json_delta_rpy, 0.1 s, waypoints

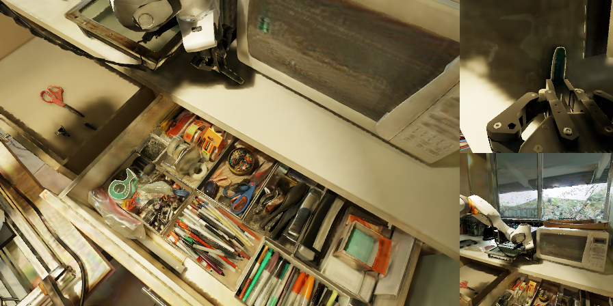R 692 -183 260, 27 -1 -96, 96 -2 27, 19. Camera 312 -543 757, 34 29 -89, 64 -77 0

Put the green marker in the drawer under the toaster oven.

{"arm": {"position": {"x": -6.3, "y": 0.5, "z": 17.2}, "rotation": {"roll": 0.2, "pitch": 0.2, "yaw": -0.1}, "grip": 0.00}}
